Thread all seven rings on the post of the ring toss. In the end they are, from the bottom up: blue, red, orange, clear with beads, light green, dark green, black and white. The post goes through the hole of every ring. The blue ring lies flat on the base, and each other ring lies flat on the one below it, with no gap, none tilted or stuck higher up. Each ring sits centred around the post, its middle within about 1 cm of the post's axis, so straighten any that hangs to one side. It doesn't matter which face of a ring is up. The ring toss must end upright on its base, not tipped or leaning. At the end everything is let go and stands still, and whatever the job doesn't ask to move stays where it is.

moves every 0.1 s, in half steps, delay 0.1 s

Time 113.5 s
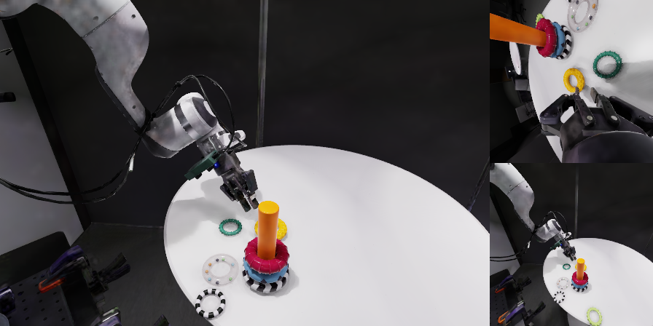C529 R504619394551576459440565546035e412487358

R496496498
R496496498
R496496498
R500502496
R504506493
R514518485
R521528481
R523534480
R523538485
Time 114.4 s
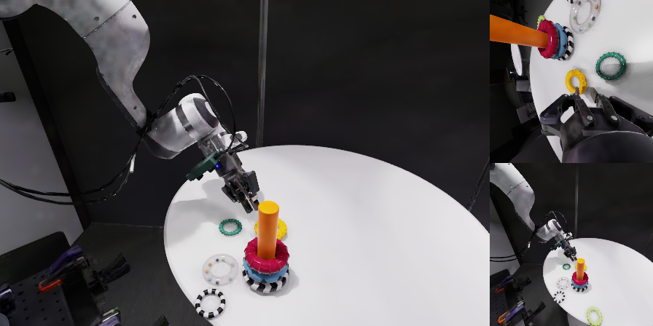C529 R505619391551575458441566547035e412487359

R523538489
R523534494
R523530498
R524526501
R523524503
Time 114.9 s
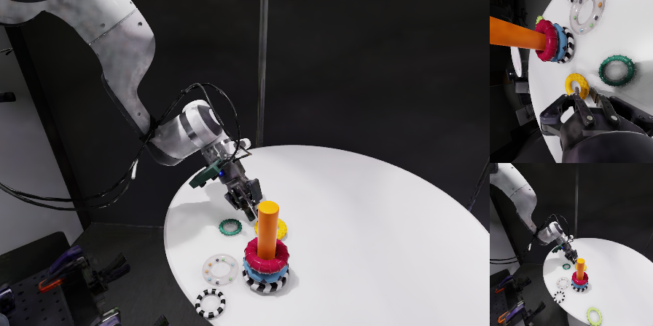C529 R507623388550575457441566547035e414489359

R522522504
R521522504503496499500
R520522505503496499500
R520522505503496499500
R520520505503494499500
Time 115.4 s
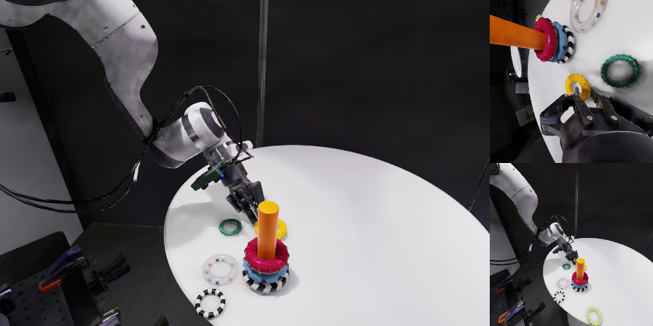C529 R508624387550575457441566547035e415490360

R517518506504494500500
R516516508504494500500
R514516507503496499500
R514514507
R511514505
